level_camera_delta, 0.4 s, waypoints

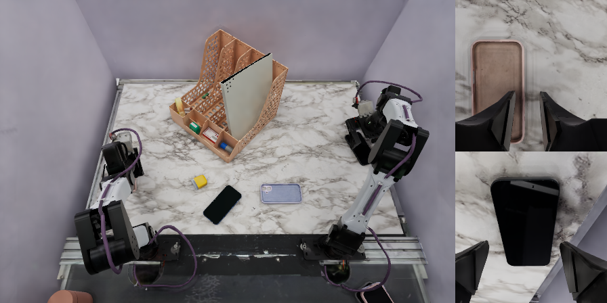R 544 915 573, -4 98 18, 96 -1 28, 85. L -344 902 452, -17 69 71, 97 0 24, 29. Camera 958, 1 87 50, 100 -1 0

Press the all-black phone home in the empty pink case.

R502518496499500499500 L492518496499500500499
